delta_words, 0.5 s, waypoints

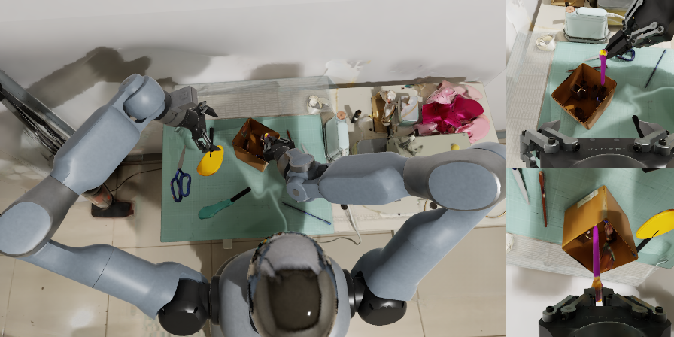R 33 1025 409, -28 71 65, -92 -2 -38, 9. L -109 983 408, 49 87 6, 12 0 -99, 103. Camera 1267, -1 96 29, 100 1 0

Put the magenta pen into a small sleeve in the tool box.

R right 1 down 18 near 2 tipaway 0 close 9 L near 1 tipaway 0
